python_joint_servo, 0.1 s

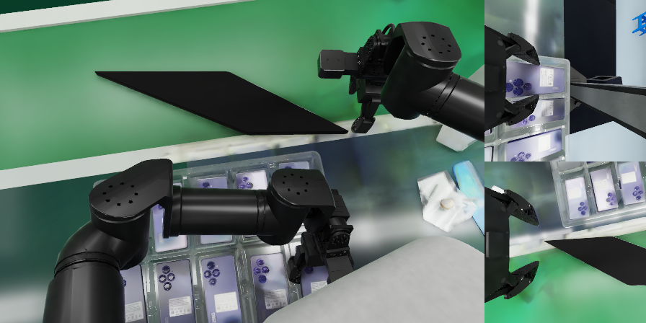R joints -67 -42 77 -91 6 57 75, 505 -249 111, 1 4 -100, 98 -19 0, 92. L joints 115 171 74 -97 -6 0 -75, 137 -94 49, -45 1 -89, 2 100 0, 79. Camera 169 72 878, 31 -5 -95, -15 -99 0
right.servo_j([-1.164, -0.733, 1.338, -1.586, 0.098, 1.000, 1.301])
right.gripper.move(0.092)
left.servo_j([2.008, 2.980, 1.298, -1.693, -0.103, -0.002, -1.306])
left.gripper.move(0.079)

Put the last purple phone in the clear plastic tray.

left.servo_j([2.032, 2.988, 1.291, -1.652, -0.119, -0.023, -1.294])
left.gripper.move(0.038)
